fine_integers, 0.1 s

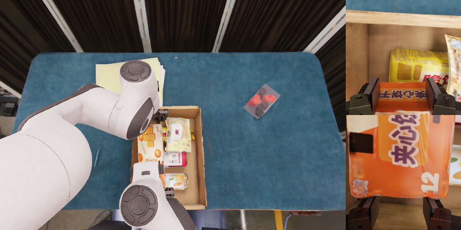R 231 51 136, 5 0 -100, 17 -99 0, 44. L 467 87 140, -6 -1 -100, 16 -99 0, 44. Camera 248 -4 876, 33 1 -94, 7 -100 1
23084,5108,13615,31288,2608,734,4371,46731,8654,13970,31253,2512,-1002,4368

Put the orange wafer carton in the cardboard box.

23930,5039,13026,31330,2565,1021,4387,46047,8549,12868,31312,2449,-1163,4391
